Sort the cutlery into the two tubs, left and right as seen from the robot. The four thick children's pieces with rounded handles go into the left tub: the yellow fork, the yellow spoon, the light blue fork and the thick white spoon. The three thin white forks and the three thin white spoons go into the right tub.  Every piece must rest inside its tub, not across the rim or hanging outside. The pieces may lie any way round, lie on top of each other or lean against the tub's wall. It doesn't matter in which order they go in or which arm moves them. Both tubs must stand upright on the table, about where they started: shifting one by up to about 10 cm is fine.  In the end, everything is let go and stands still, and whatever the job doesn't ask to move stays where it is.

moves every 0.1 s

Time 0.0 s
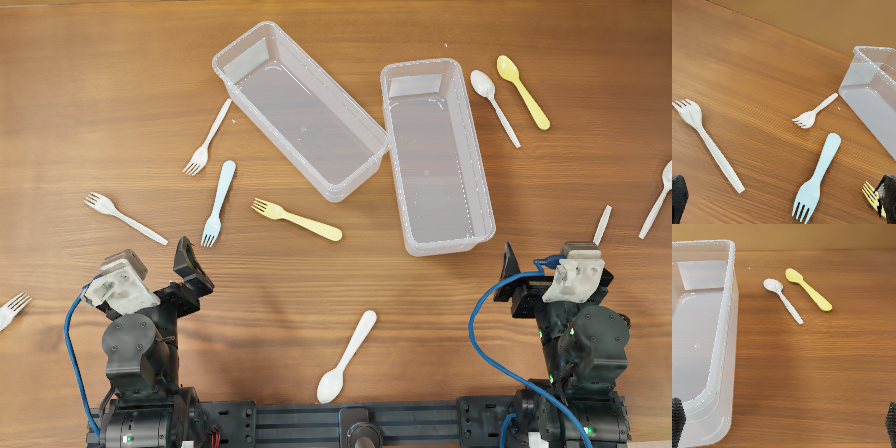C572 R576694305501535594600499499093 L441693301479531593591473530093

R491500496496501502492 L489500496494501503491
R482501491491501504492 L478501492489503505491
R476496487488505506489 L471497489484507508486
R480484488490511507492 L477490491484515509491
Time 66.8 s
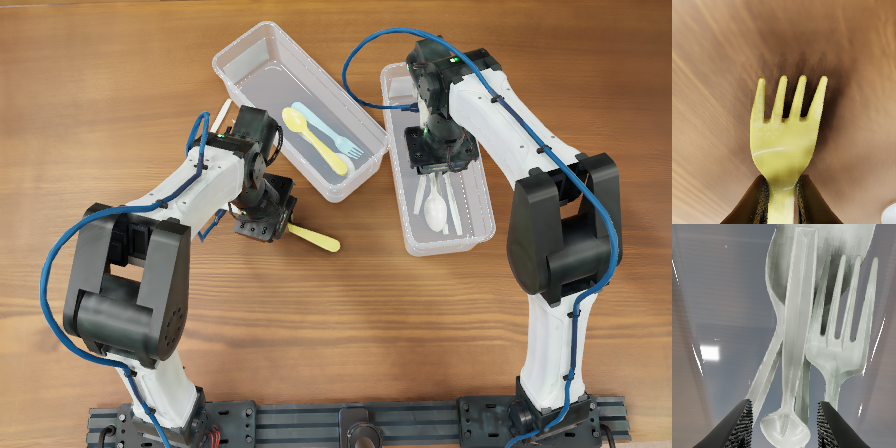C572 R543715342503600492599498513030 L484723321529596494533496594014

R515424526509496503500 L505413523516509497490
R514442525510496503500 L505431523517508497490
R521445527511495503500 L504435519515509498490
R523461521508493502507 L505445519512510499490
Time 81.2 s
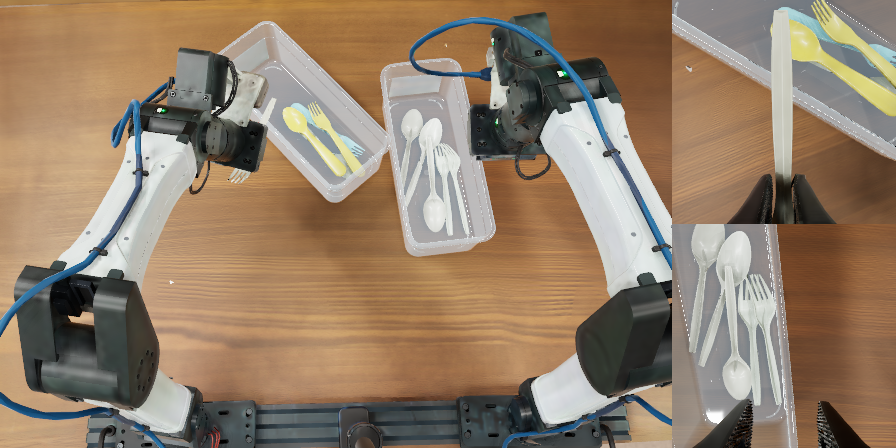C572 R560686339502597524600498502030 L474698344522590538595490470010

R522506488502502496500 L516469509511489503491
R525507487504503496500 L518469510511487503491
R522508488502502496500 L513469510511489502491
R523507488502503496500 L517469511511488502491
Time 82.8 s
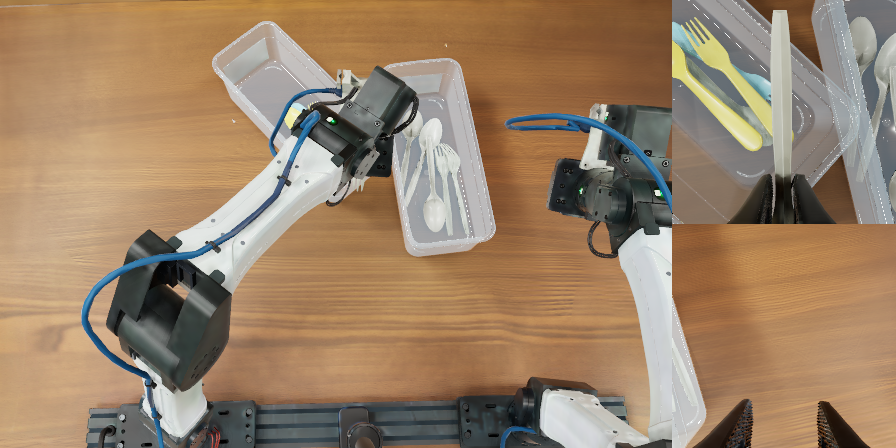C572 R586684324514588546598495481030 L512696342506589545600497493010

R520512487502500499500 L522475513510487501491
R516513488 L517474514510489500491
R516511488500499500500 L521476512510489499491
R518512488501499500500 L522475513510488500491
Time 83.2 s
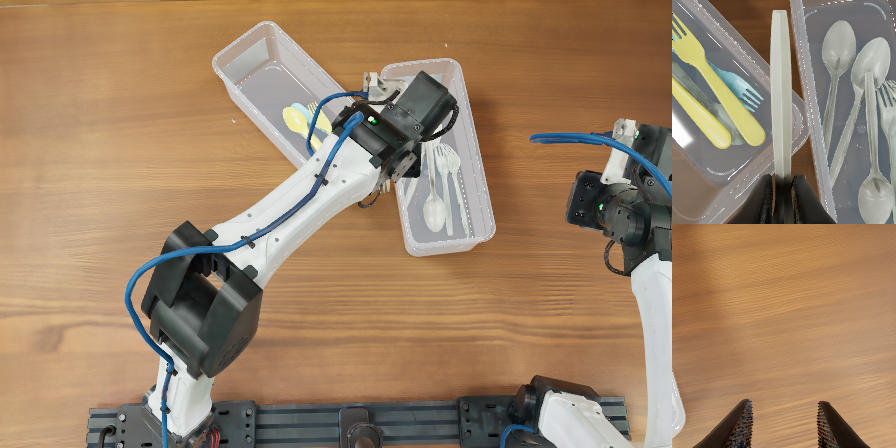C572 R593684320517585550597495477030 L521696341501589546600499499010

R514513489 L517474514510490499491
R508511492499497500500 L521477512510490499491
R506512495498497501500 L523476513510489499491
R505513496498497501500 L518476515510491499491
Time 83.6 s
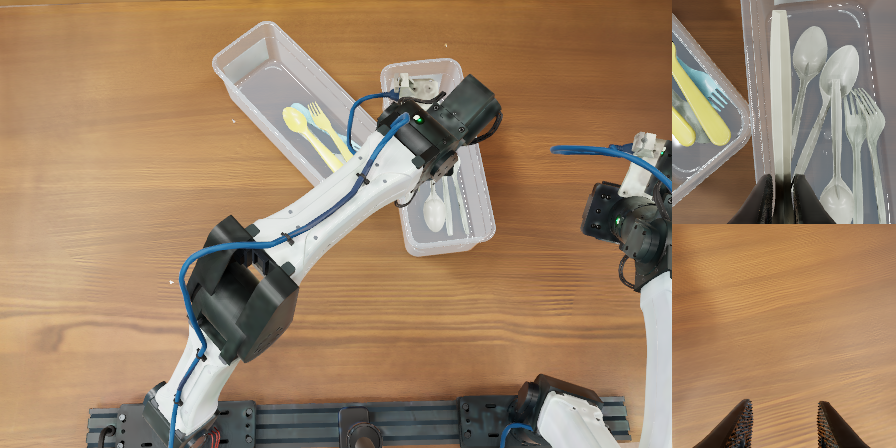C572 R598684317518584551597495475030 L532696341498588547600500504010

R502512498497497501500 L520485513510491499491
R499512499497497501500 L520490516510491499491
R499512500497497501500 L519501519509492499491
R499512500497498501500 L514511518507493500491
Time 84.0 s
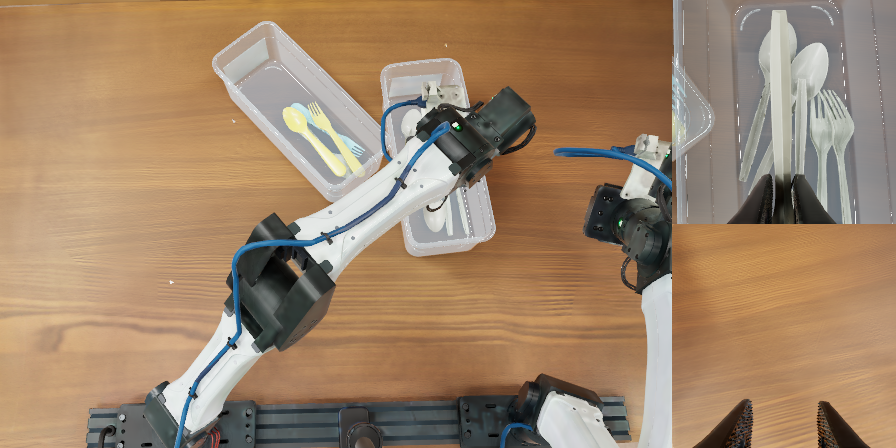C572 R598684317517584552597495476030 L540702342496588547600501508010

R500512500497498501500 L503515520507494501491
R500510500497498501500 L498512522508495500491
R500508500 L495503520508496500491
R500507501 L490503517506496502491
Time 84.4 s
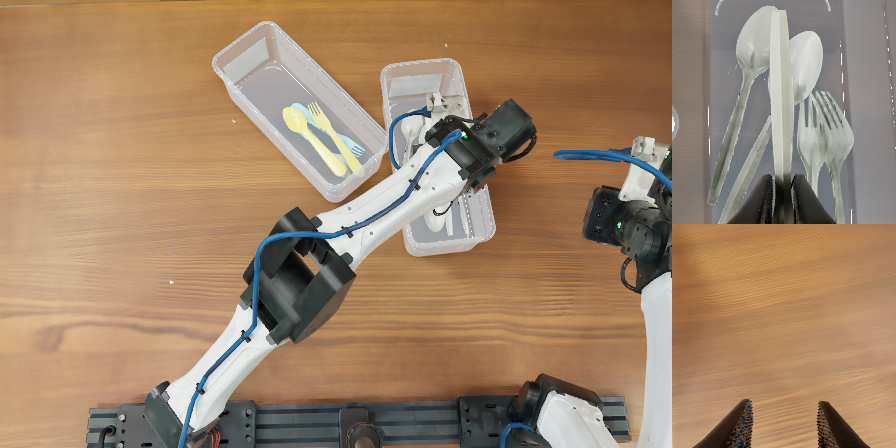C572 R598686316516585551597495478030 L543711344496588548600500510010

R500505500 L489504517506496502491
R500502500 L488505517506496502491
L487502517505496502491
L488498516505496502491
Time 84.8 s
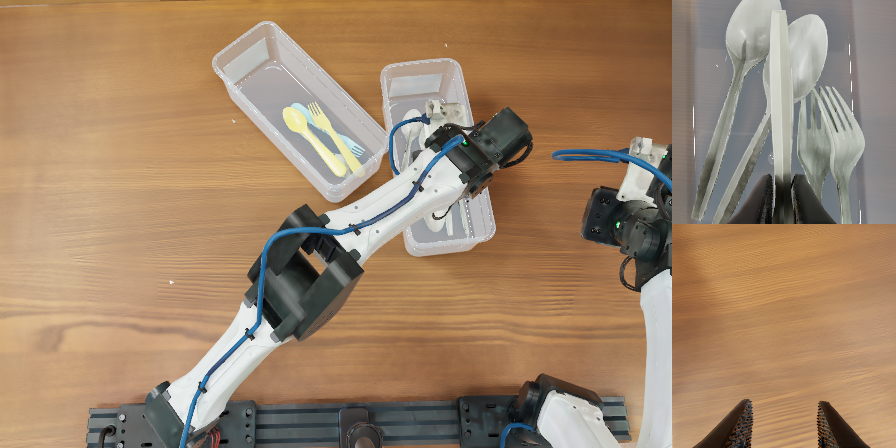C572 R598687316515585550597495478030 L544717345495588547600501510010

L490495516506497502491
L491494515506497501491
L491494514506497501491
L492495513506497501491
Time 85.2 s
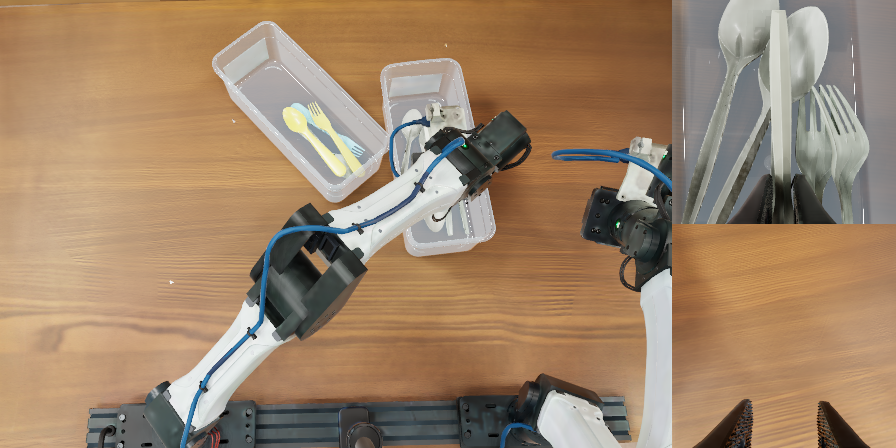C572 R598687316515585550597495478030 L544720345495588548600500510010

L492494513506497502491
L491492513506496502491
L490489514506496501491
L490486515506496501491
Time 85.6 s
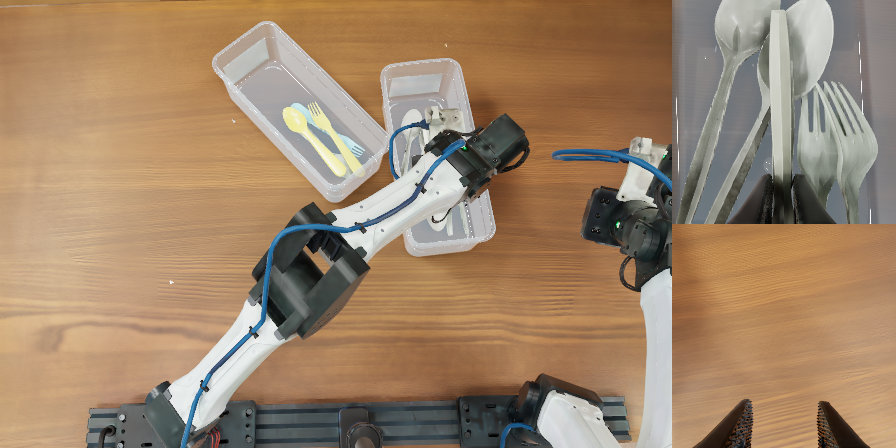C572 R598687316515585550597495478030 L544722345494588547599501510010

L490485515506496501491
L491485515506496501491
L494486512506497500491
L495486510505498500491
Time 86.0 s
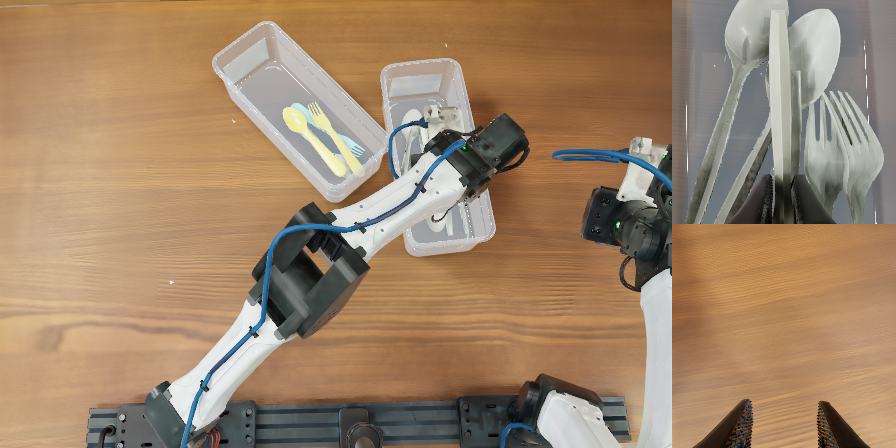C572 R598687316515585550597495478030 L543721346492587549599502512010

L497488508504498499491
L498489505
L501490503
L502490502
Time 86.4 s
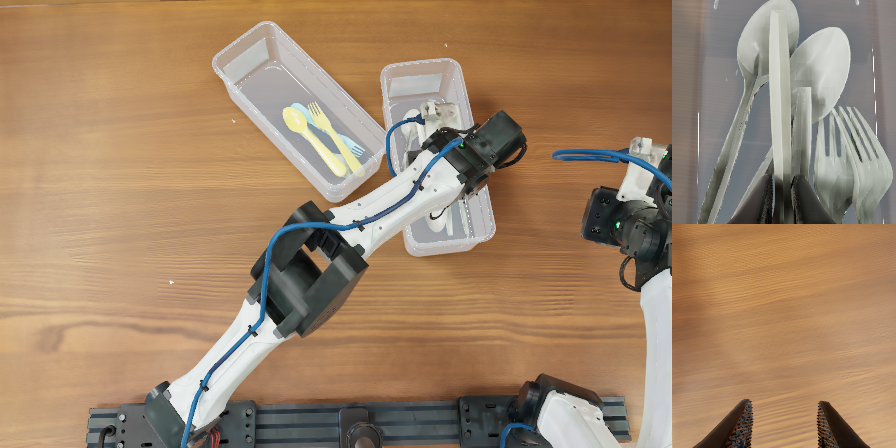C572 R598687316515585550597495478030 L542720348491585551599503513010

L502491501
L502491501
L502491501
L501493500
L501497500
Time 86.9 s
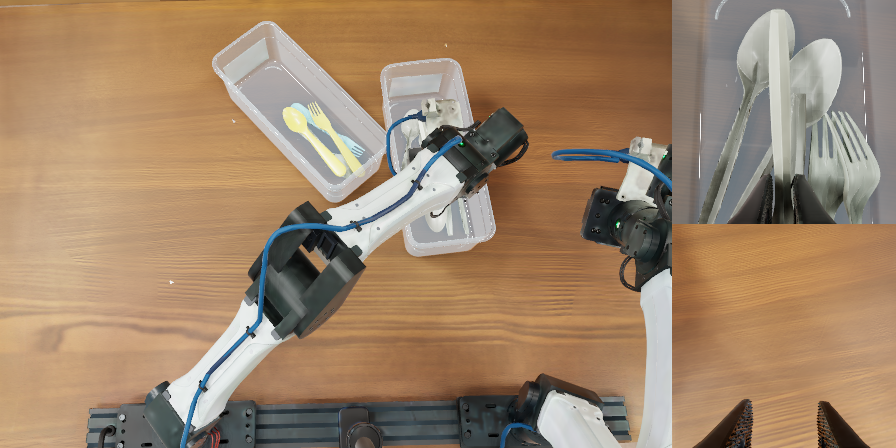C572 R598687316515585550597495478030 L542718348492585552599501513010

hold
hold
hold
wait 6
L500502499499501500521
